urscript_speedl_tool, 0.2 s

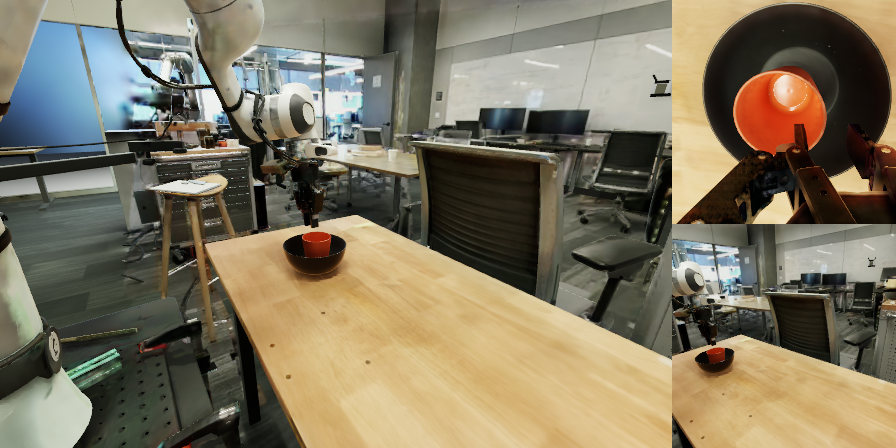R -68 277 796, 10 99 -12, -52 16 84, 32. Camera 395, 0 33 94, 100 0 0

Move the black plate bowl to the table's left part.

speedl(in_tool([0.002, 0.122, -0.011, 0.15, 0.01, -0.01]), a=5)
rq_move(158)
